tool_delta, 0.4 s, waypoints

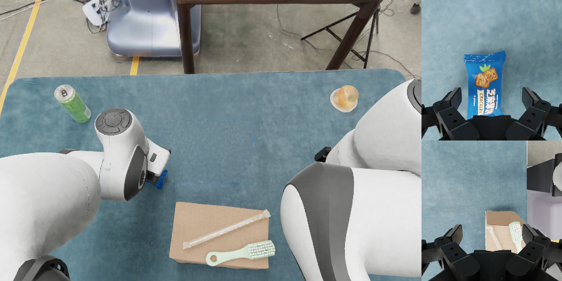R 205 540 115, -1 100 -5, -6 -5 -100, 85. L -184 822 254, -1 100 -2, -35 -2 -94, 85. Camera 864, 1 91 40, 100 -1 0

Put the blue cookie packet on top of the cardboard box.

R514503487498499505501 L498490520502501502499
